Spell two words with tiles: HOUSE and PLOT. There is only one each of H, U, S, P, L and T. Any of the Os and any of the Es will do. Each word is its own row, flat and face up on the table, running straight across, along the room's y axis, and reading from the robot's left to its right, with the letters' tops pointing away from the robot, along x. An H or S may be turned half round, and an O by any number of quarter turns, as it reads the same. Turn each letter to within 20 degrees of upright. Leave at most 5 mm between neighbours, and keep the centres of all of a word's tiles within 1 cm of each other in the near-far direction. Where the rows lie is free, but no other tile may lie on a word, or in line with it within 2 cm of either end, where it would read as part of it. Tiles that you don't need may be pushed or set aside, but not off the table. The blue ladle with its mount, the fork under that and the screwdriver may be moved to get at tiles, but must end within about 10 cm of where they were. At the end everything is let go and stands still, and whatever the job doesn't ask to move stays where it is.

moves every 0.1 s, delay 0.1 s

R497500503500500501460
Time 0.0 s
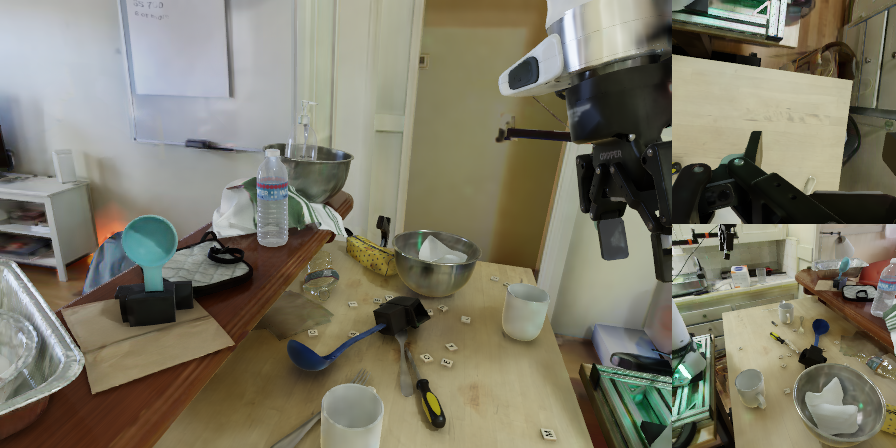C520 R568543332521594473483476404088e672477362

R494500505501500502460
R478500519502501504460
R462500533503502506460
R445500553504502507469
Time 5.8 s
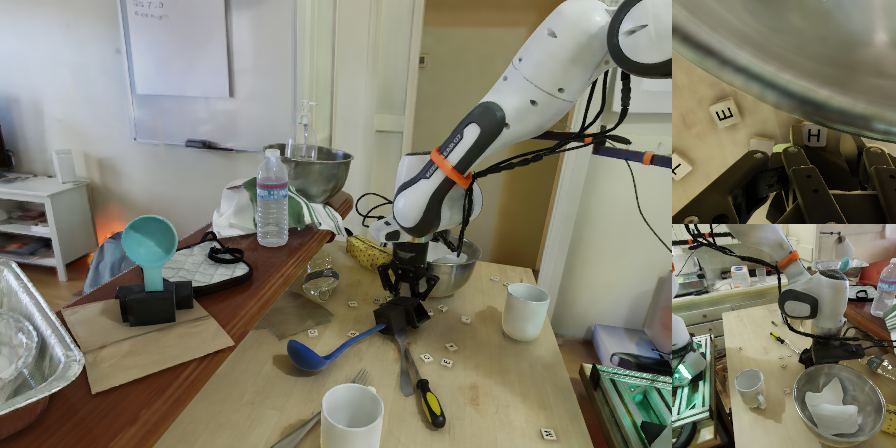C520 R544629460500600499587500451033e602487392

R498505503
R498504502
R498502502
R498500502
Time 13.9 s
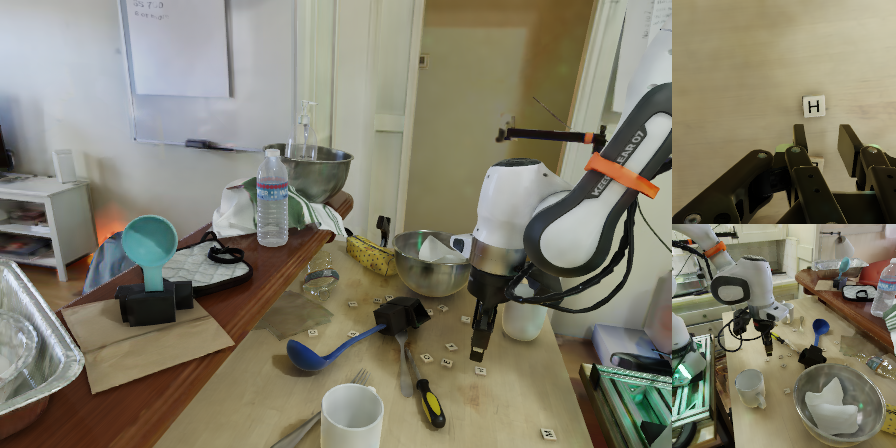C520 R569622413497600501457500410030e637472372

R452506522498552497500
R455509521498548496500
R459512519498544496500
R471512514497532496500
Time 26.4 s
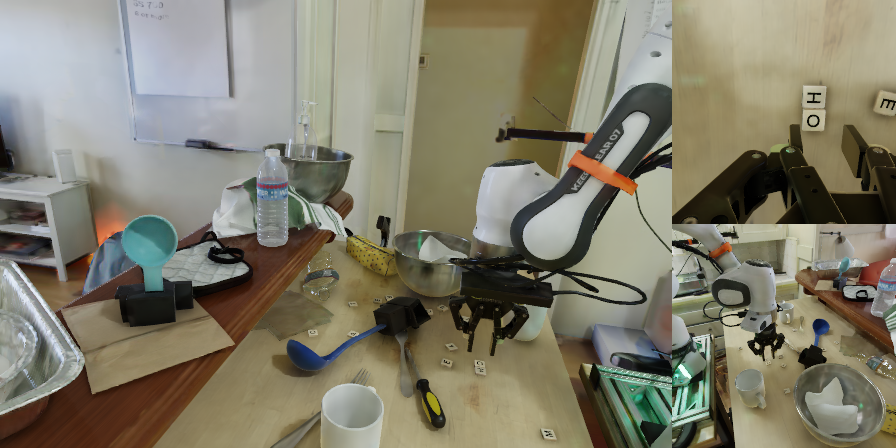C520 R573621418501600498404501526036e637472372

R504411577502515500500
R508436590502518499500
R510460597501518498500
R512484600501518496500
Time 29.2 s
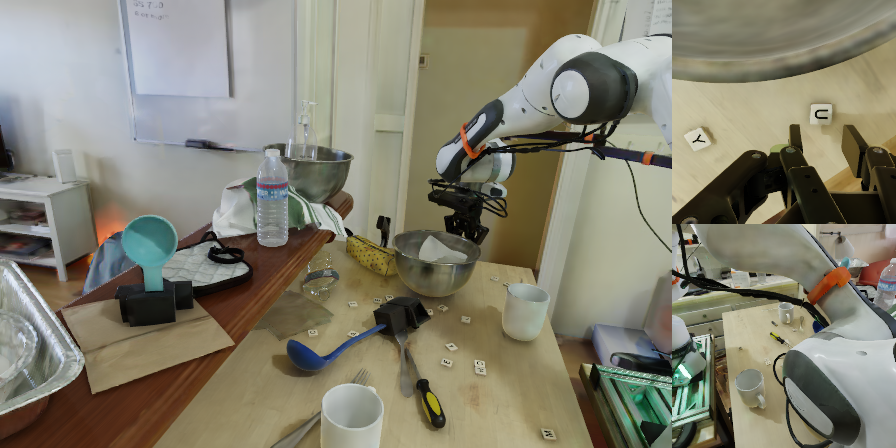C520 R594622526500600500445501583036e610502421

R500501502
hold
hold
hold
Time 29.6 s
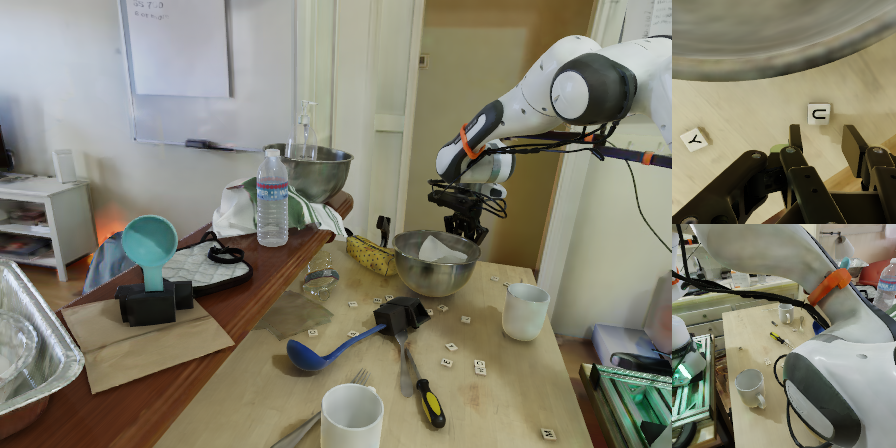C520 R594622526500600500445500583036e610502421

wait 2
R499504499
R498507499
R497515499
R496521499
R497521499
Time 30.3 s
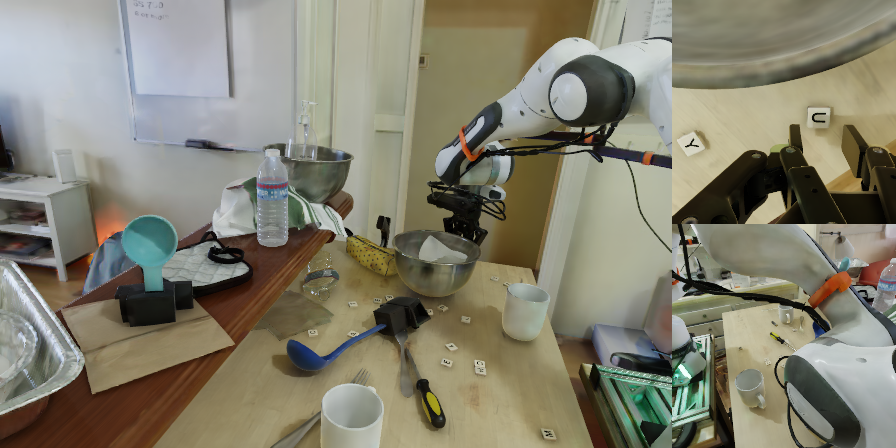C520 R594624526500600500445500583036e610503422

R498518499
R499512500
R500506501
R500502501
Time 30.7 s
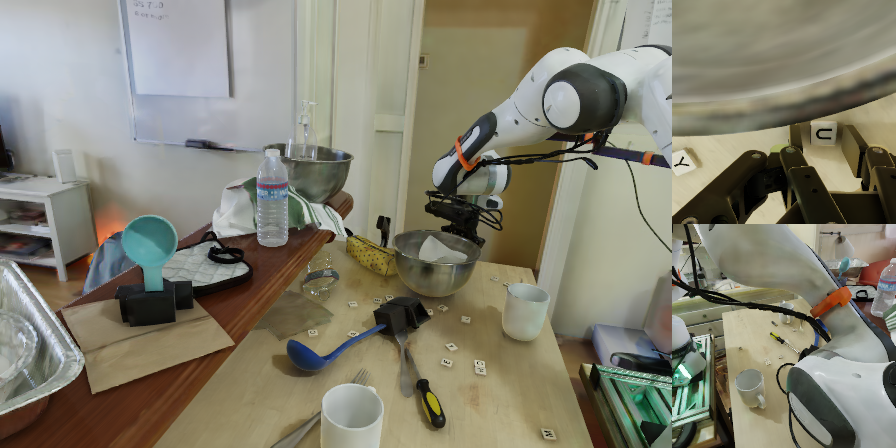C520 R593630526500600500445500583036e609506423

hold
hold
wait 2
R499500500500500500472
R499500500500500500472
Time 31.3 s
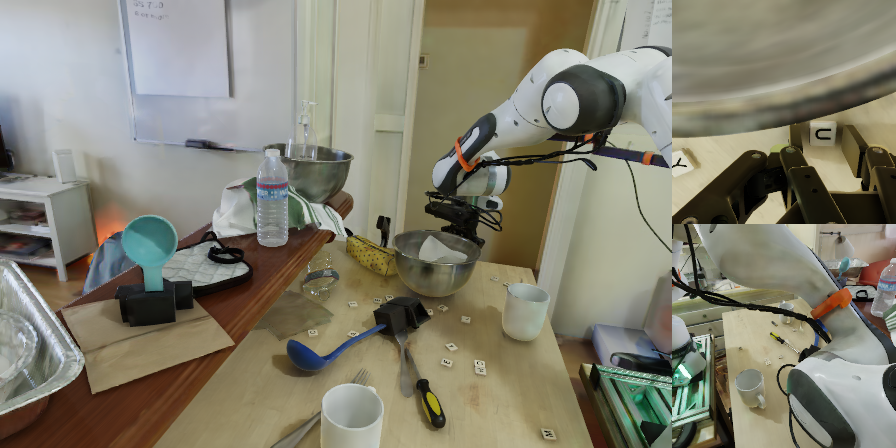C520 R593630526500600500445500584034e609506423

R500500500500500500475
R500500500500500500485
R500500500500500500490
R500500500500500500490
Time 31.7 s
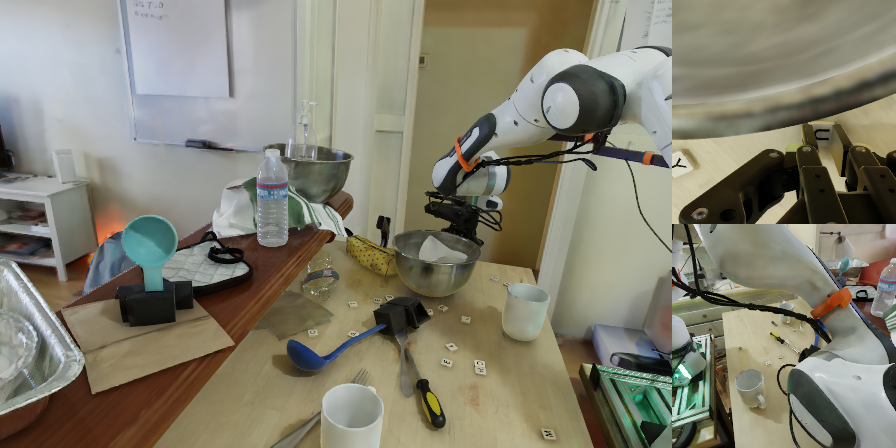C520 R593630526500600500445500584017e609506423

R500500500500500500490
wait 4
R500496500
R500493500
R500475498
R501457496
R503432480499497500490
R506412463498494499490
R507409434498489498490
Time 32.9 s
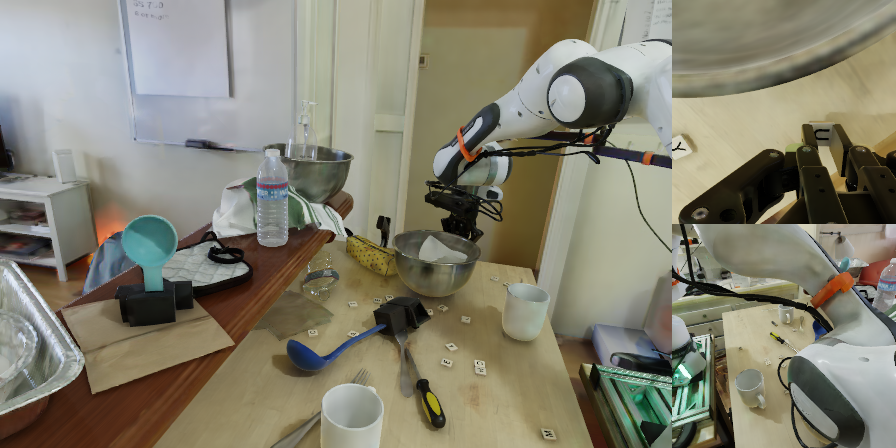C520 R592624528499600502445498583017e610503422

R507414410497486499490
R506439390497483499490
R505462380496482500490
R503483377497481500490
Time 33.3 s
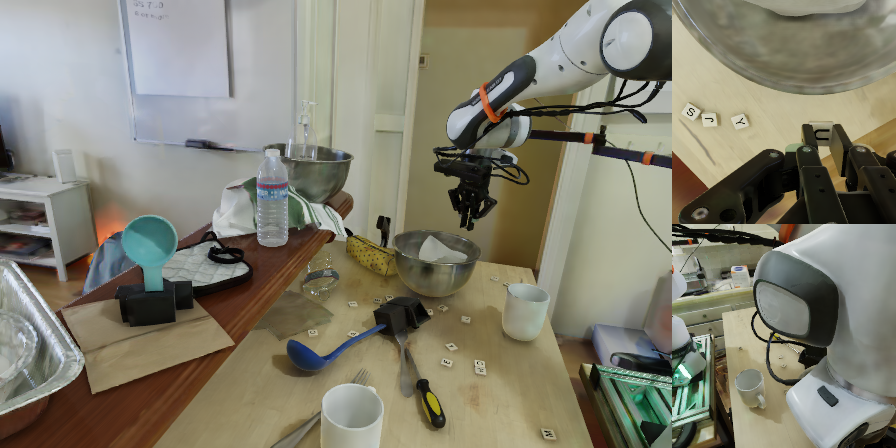C520 R592598515500600503436498577017e617486406

R501495380498480500490
R497499385499480501490
R493500389500481501490
R488500392501482502490
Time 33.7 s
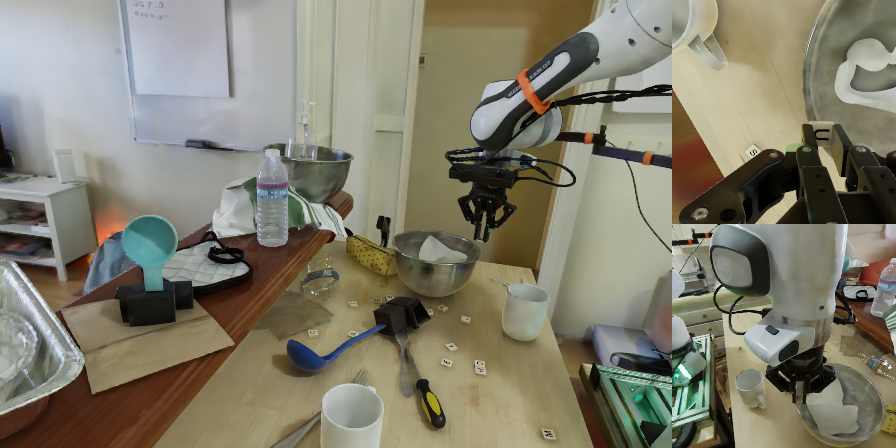C520 R591594481502600499421502561017e632474385

R485500395502482502490
R481511397502483502490
R479521399502483502490
R477539405501484501490
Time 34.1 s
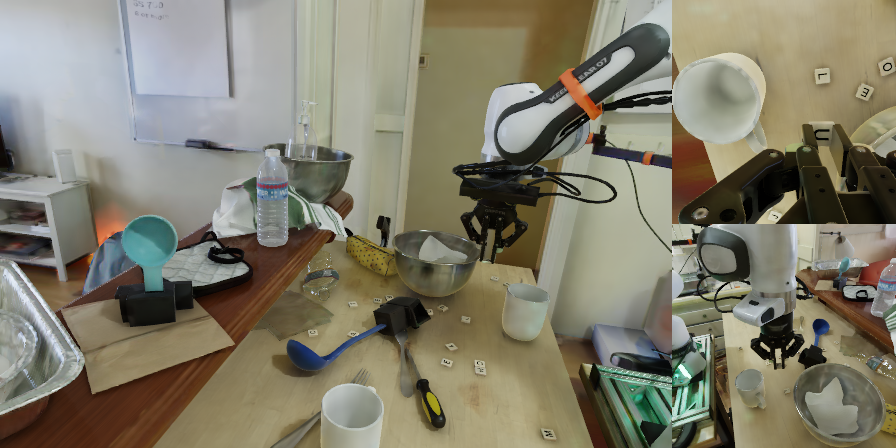C520 R584596453501600499411501545017e645472371

R477552410501484501490
R482562428501487500490
R487567444501490500490
R494563466500495500490
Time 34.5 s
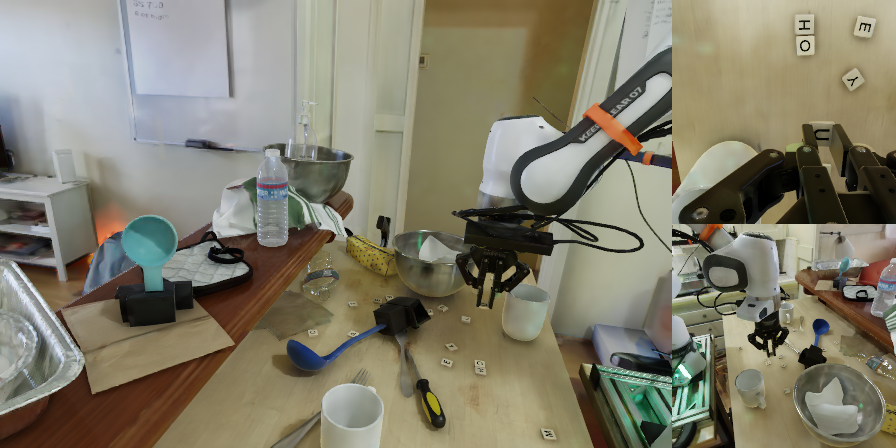C520 R577607431500600500405500531017e648471367

R498558482
R500542492
R501529497
R501516498
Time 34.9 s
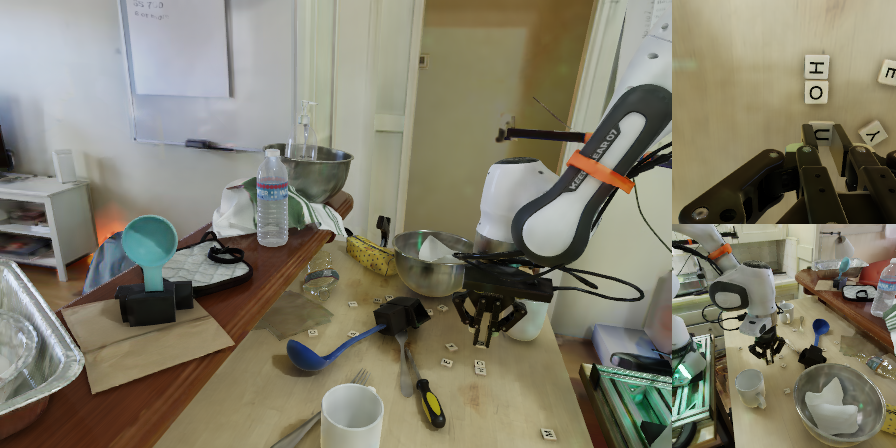C520 R575624423499600500404499527017e635472374

R500506499
R499502499
hold
R499500498
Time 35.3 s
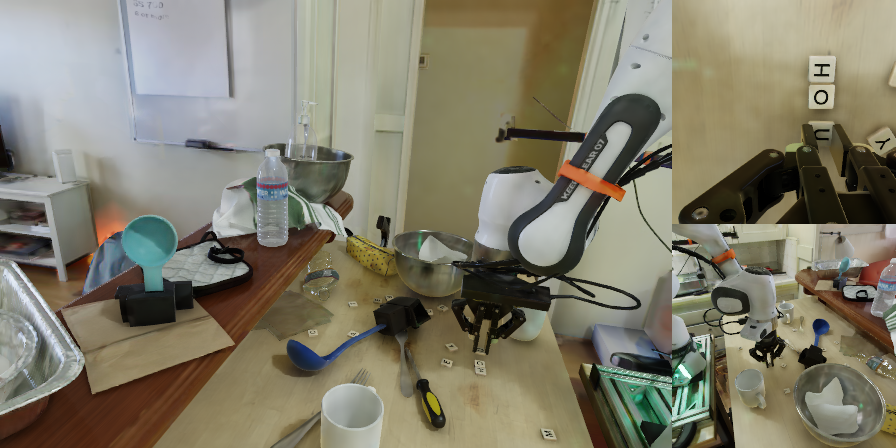C520 R576628423500600500404500527017e631473376

R500500498
R500500498
hold
hold
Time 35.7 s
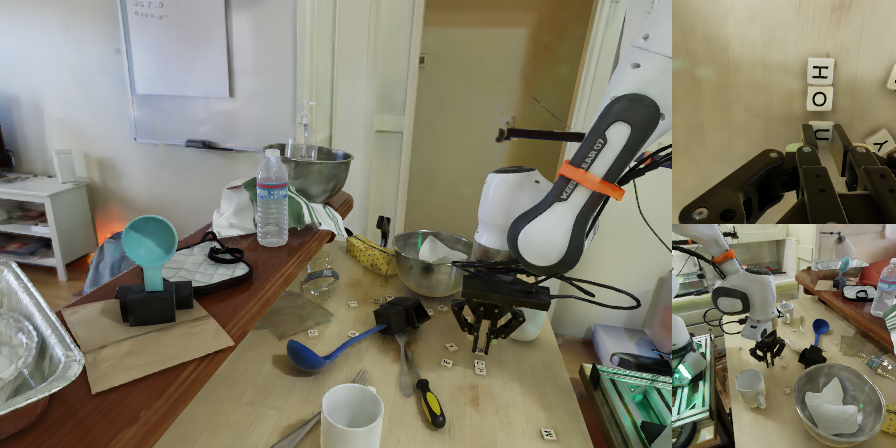C520 R575627423500600500404500527017e631473376

hold
hold
R501504499
R501507499
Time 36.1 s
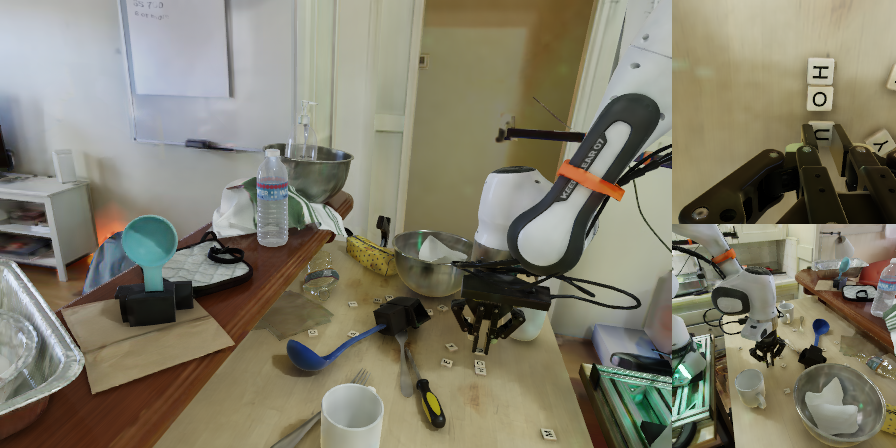C520 R575627423500600500404500526017e631473377

R501508499
R501509500
R500507499
R500505499
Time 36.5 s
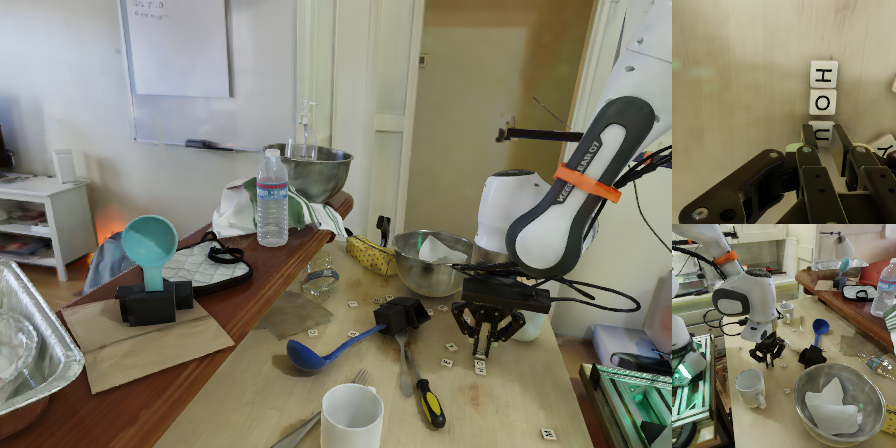C520 R576629422500600499404500526017e630473377

R499503499
R499501499
hold
hold
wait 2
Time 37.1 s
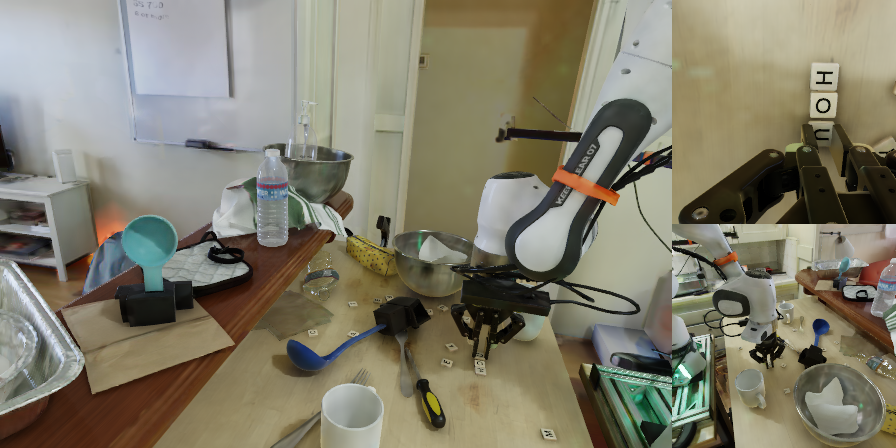C520 R576630422500600499403500526017e629473378

hold
hold
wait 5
R499500499500500500516
R499500499500500500516
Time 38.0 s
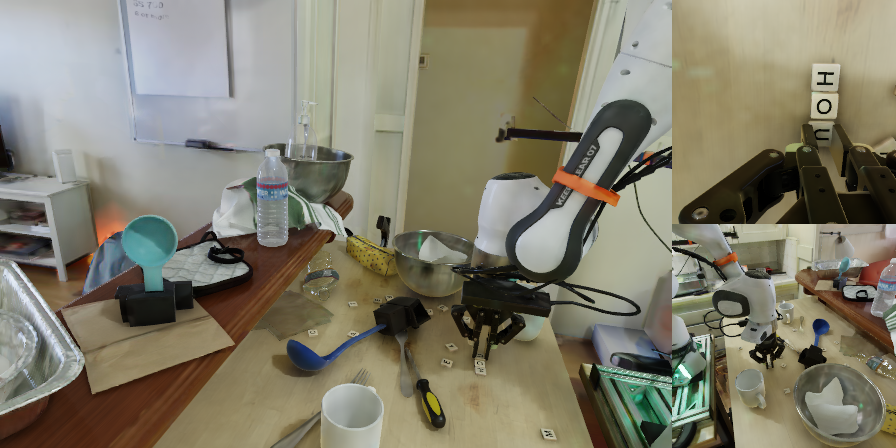C520 R576630422500600500403500526017e628473378

R500500500500500500516
R500500500500501500507
hold
hold
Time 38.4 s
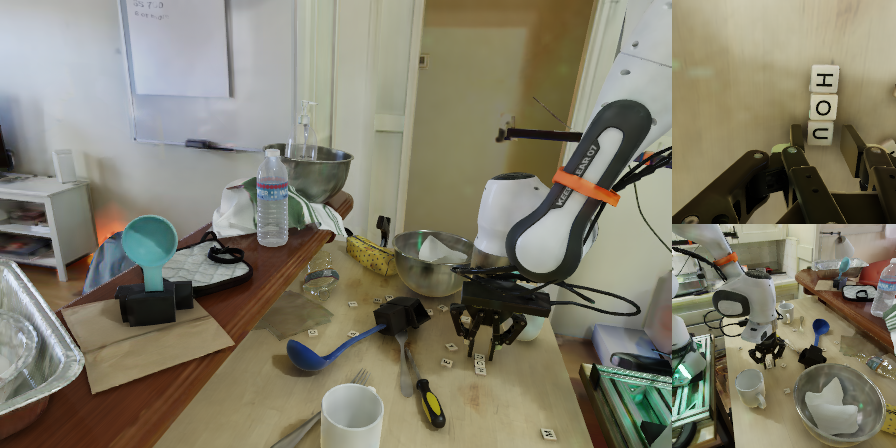C520 R575630422500600500403500526034e628473378

hold
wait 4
R500496500
R500493500
R501475501
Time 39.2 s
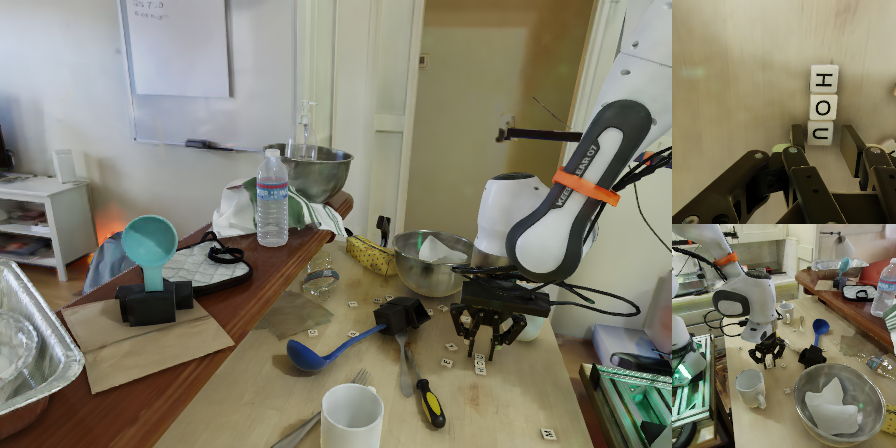C520 R575630422500600500404500527033e629473377

R502456502
R510430513500497499500
R518410525500496500500
R532406545501494500500
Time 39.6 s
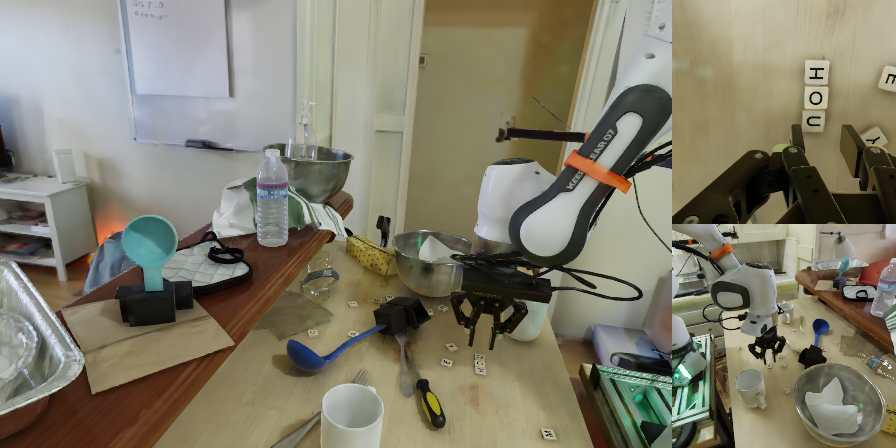C520 R575621423500600499403501526033e637472373

R543410559501492500500
R553435568500490500500
R557459573500489499500
R558491575499488498500
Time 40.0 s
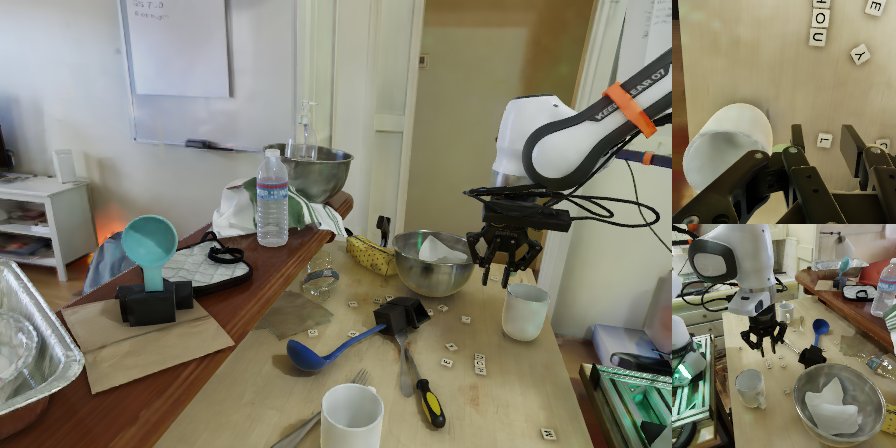C520 R584597439498600501402497521033e655472364

R557515576499487496500
R556539578499487495500
R554555583499487495500
R553567585499488495500
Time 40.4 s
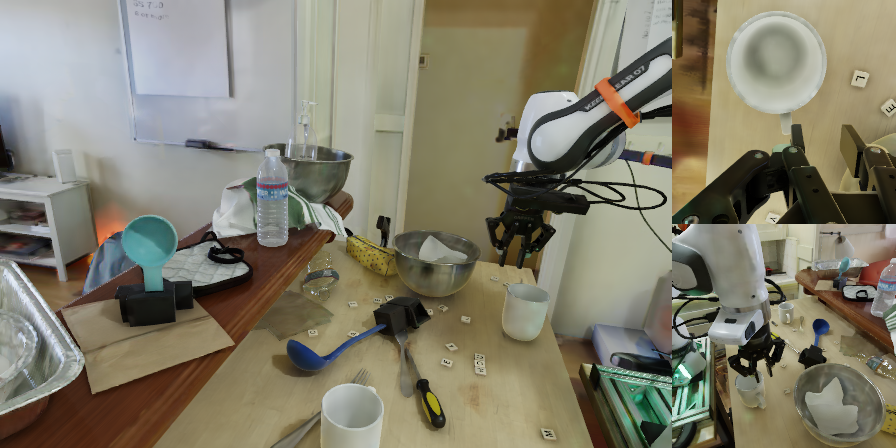C520 R600599459495600501401495511033e651473371

R553572588500488494500
R548568582500488493500
R544562576501488493500
R532545557500490494500
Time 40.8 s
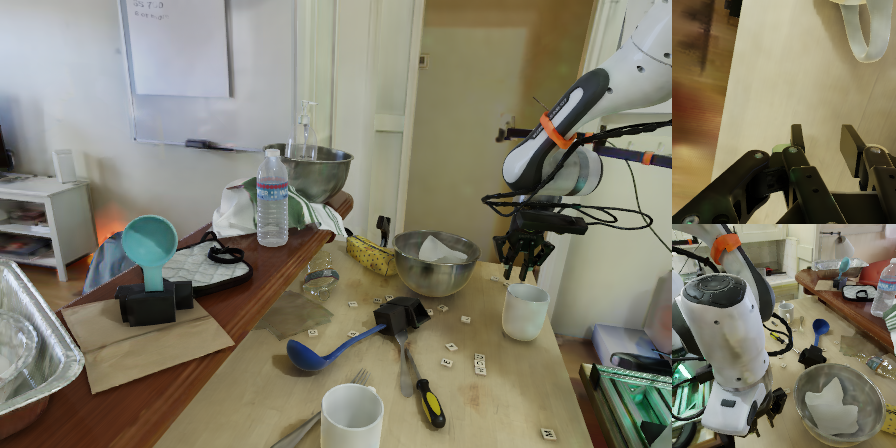C520 R612615477495600500400495504033e632475388

R520530541500492496500
R509514526500494498500
R503504517500496499500
R501498511500497500500
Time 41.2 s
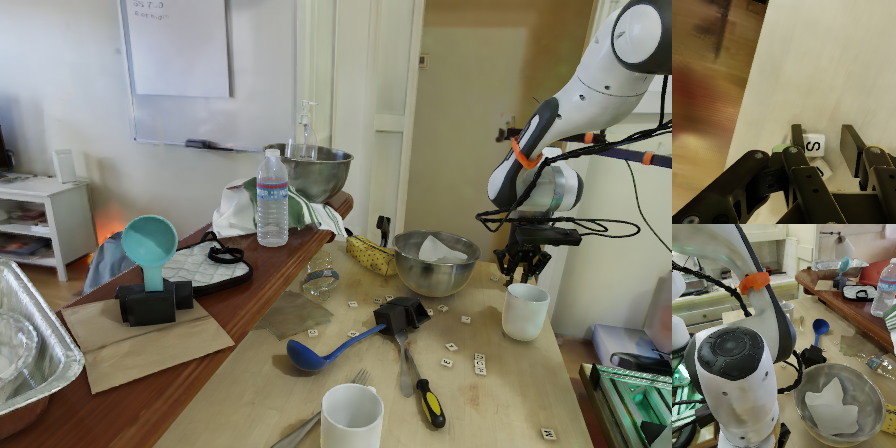C520 R620628489500600499400500499033e619484403

R501497508500497501500
R501497506500497501500
R501497506500497501500
R501498505
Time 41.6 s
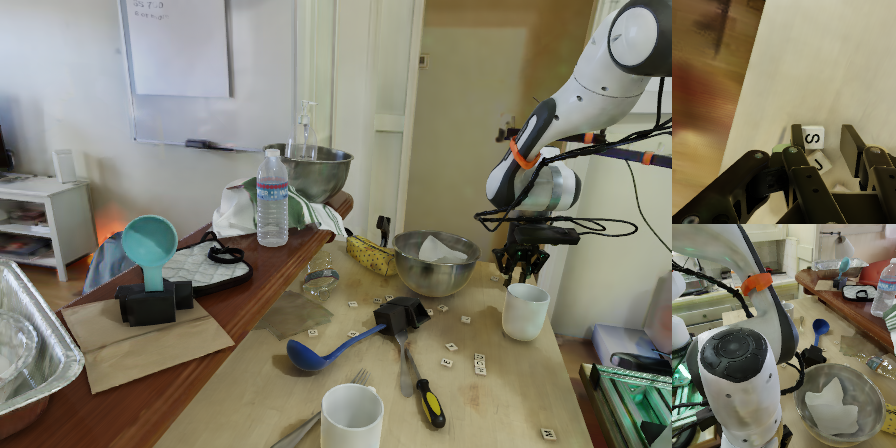C520 R619628491501600500400501498033e619484404

R501499503
hold
hold
hold
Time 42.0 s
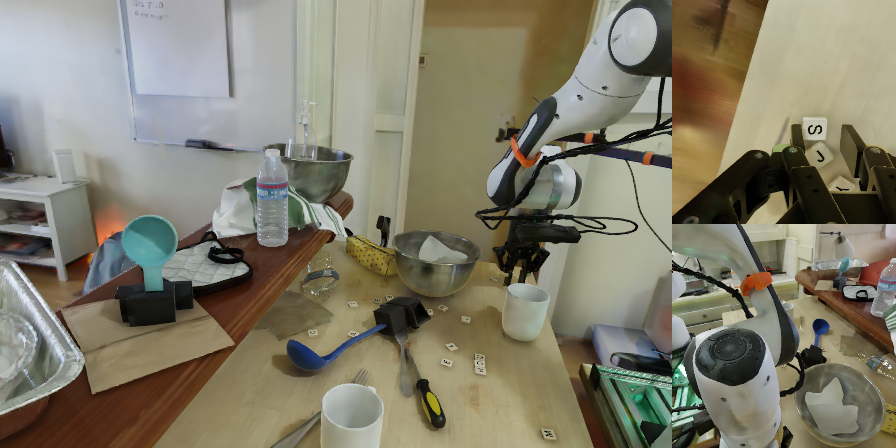C520 R620627492500600501400500495033e619485404

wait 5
R500501499
R500502499
R500504499
R500507499
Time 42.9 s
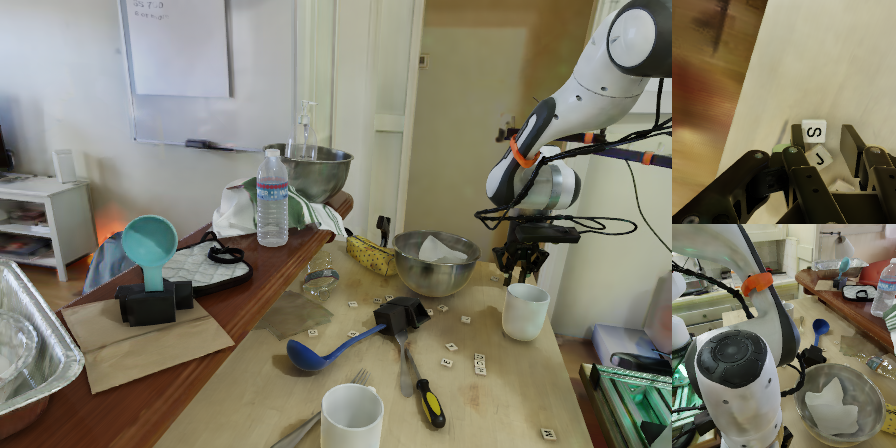C520 R620627492500600500400500495033e619485404

R500508500
R501508500
R501506502
R502504503
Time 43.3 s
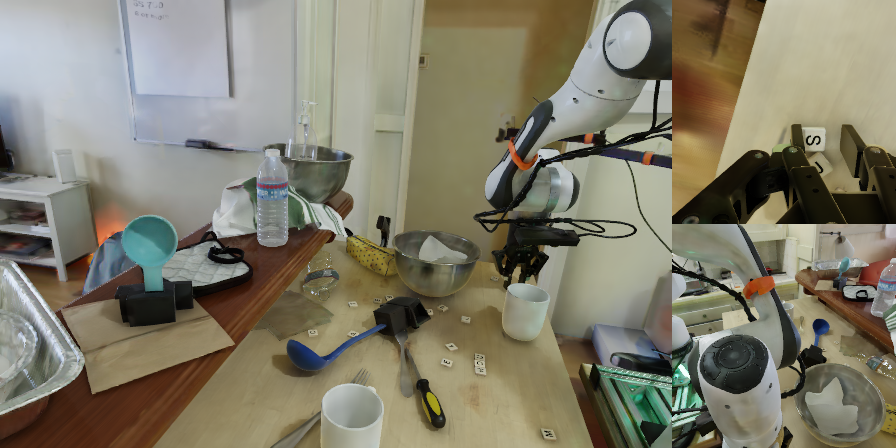C520 R619629491500600499400500496033e618486405

R501502503
R501501503
R501501503
R501501503
R501501503
R501501502
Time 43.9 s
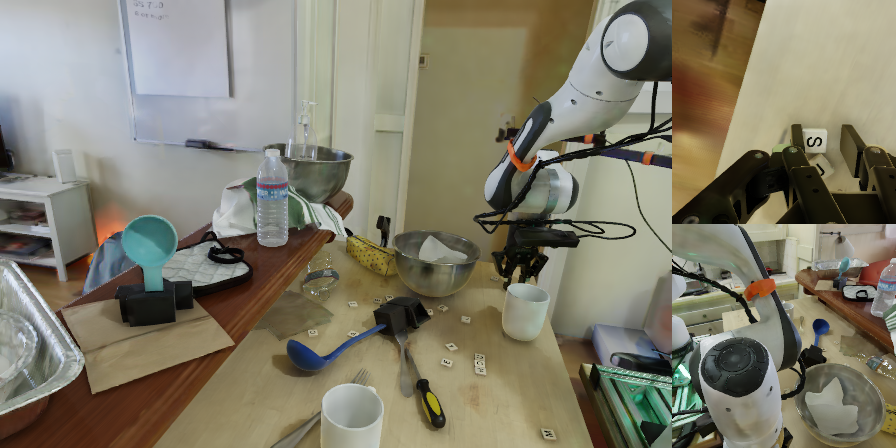C520 R619630492500600499400500496033e618486406

hold
hold
hold
hold
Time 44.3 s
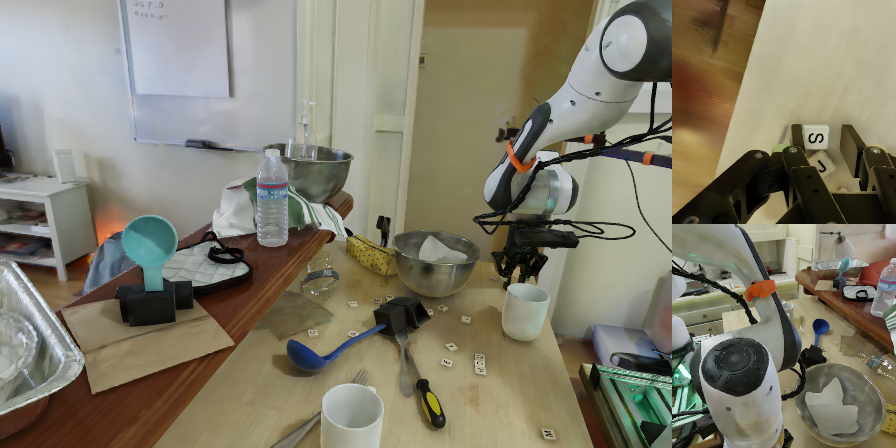C520 R620630492500600500400500495033e618486406

hold
R500500498500500500474
R500500499500500500474
R500500499500500500477
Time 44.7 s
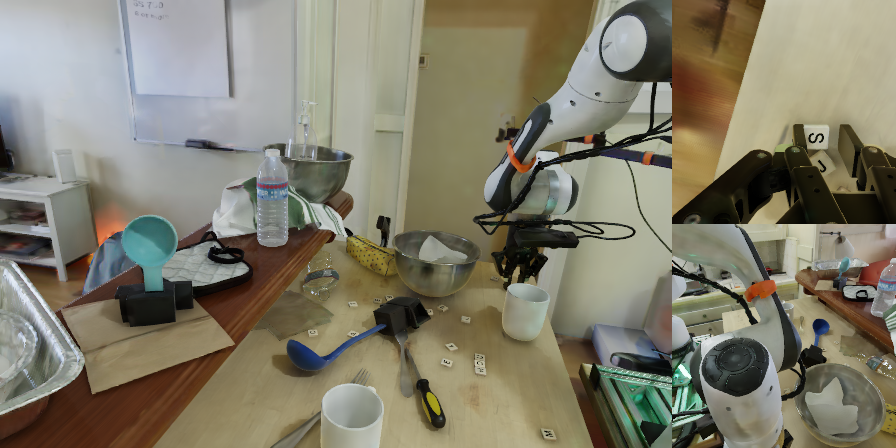C520 R620630492500600500400500495030e618486406

R500500499500500500488
R500500499500500500490
R500499499500500500490
R500499499500500500490
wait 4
R500495499
R500491499
R499471498
R498451497
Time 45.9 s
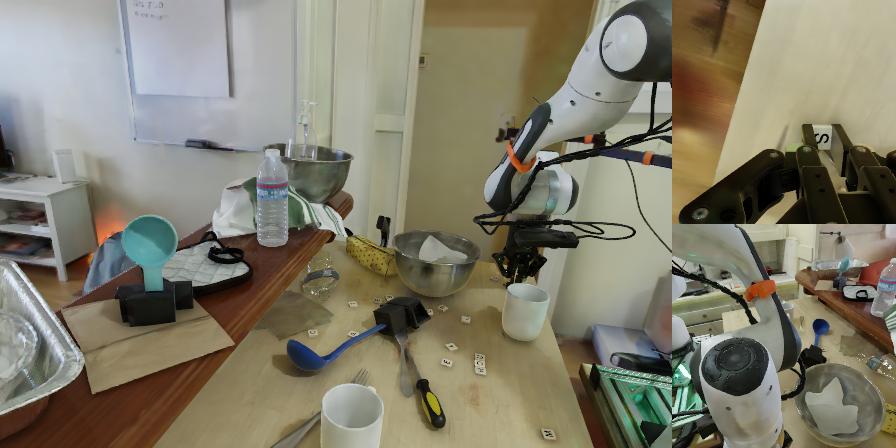C520 R620630492500600500400500495017e618486406

R486431487499503500490
R473419475498505501490
R455429456498508502490
R443444442498510502490
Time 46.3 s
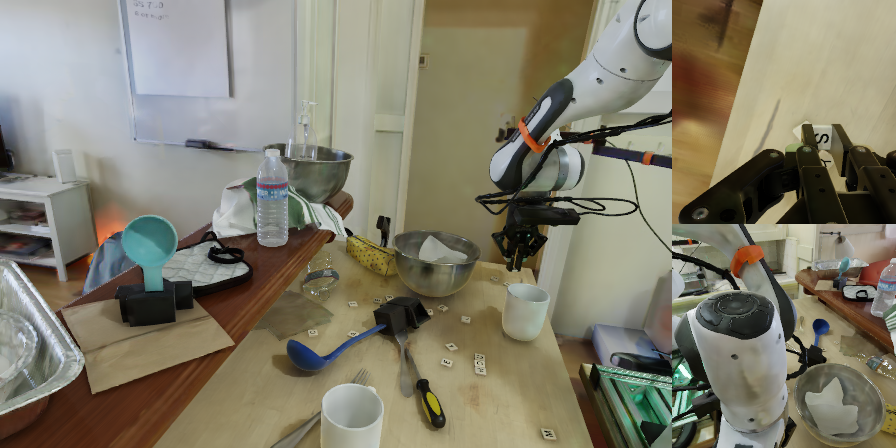C520 R616614492502600502400502496017e625480396

R440467429498511501490
R442483423498512500490
R447492420498512500490
R453495419499513499490
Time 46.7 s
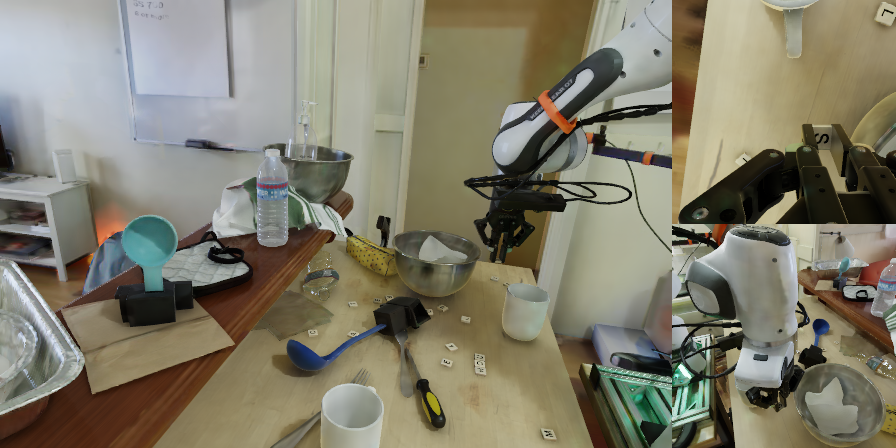C520 R597604474500600501400500505017e637473382

R459497419499513499490
R464498418500513500490
R471510419501513500490
R476521420501513500490
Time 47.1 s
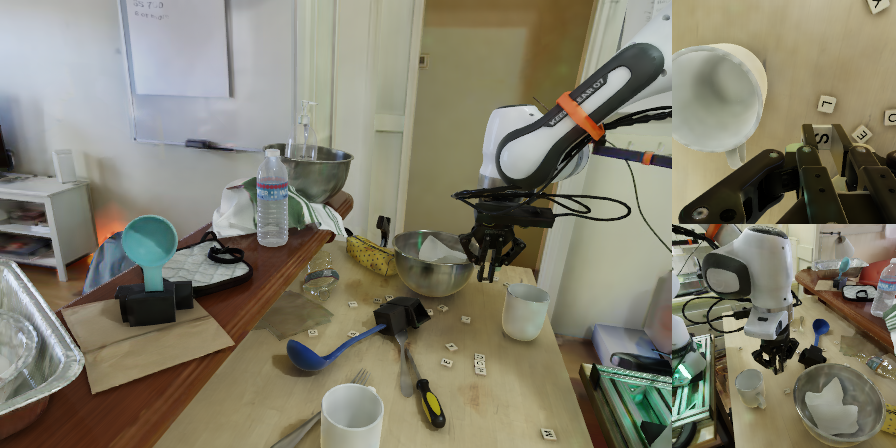C520 R583605449500600499401500515017e644472375

R484538435501511500490
R490551450501509499490
R496554472501507499490
R499553488500505498490
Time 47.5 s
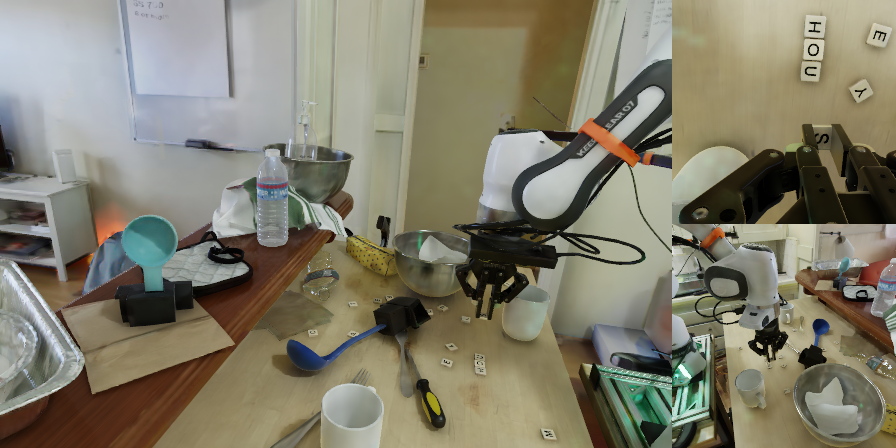C520 R577615429499600500403499522017e644472372

R499541499500504498490
R498529504500503498490
R498516506
R497507506
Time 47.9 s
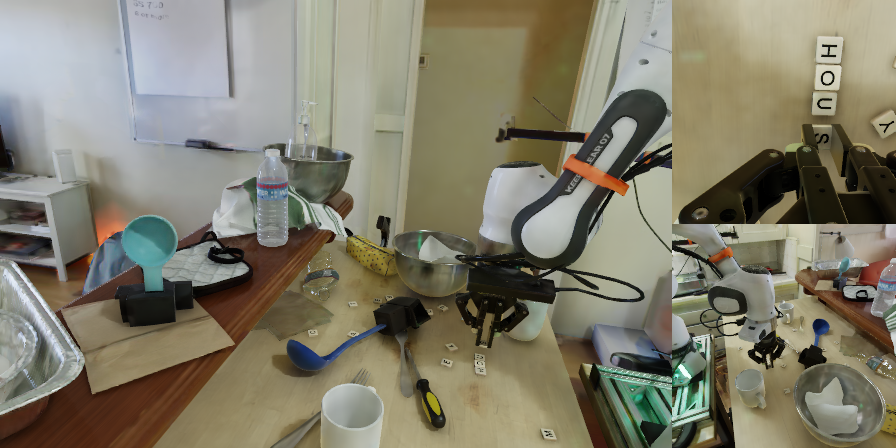C520 R578626426499600500403499525017e634472376

R496502506
R495500506
R496500506
R497501505
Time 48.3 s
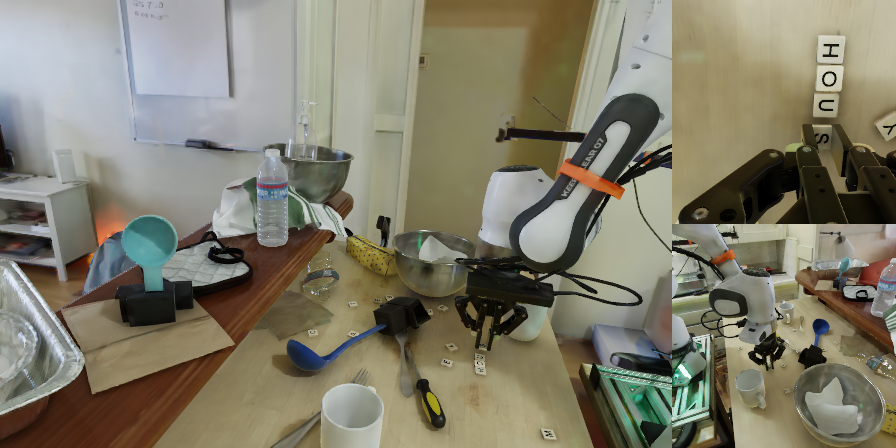C520 R578627426499600501403499526017e632473378

R499502504
R501502502
hold
hold
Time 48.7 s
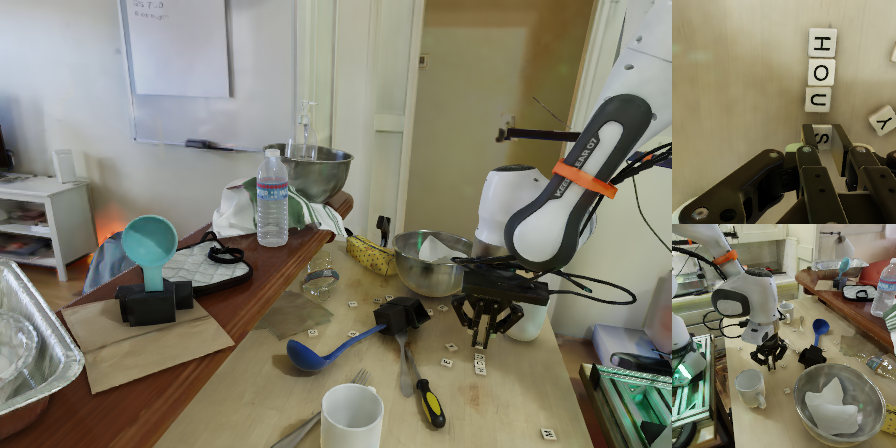C520 R577628427499600501403499526017e630473378

R501499498
R501498498
R500498498
R500498499
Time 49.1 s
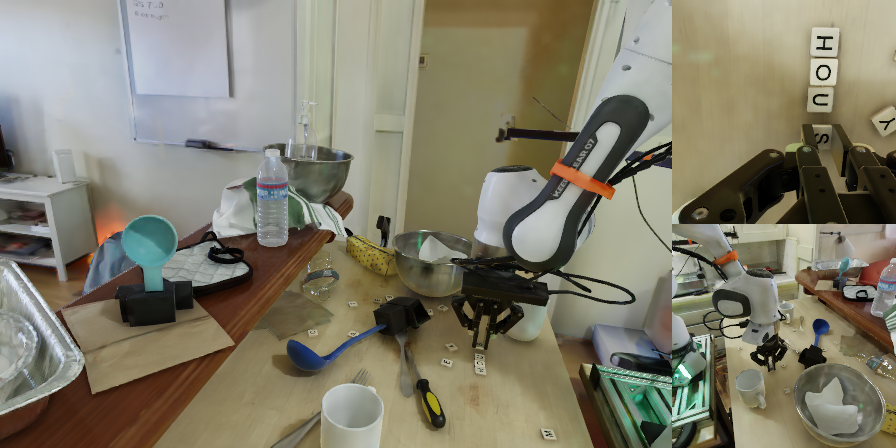C520 R577628427500600500403500526017e630473378

R500498499
R500498499
R500498499
R500501499
R500504499
R500506499
R500508499
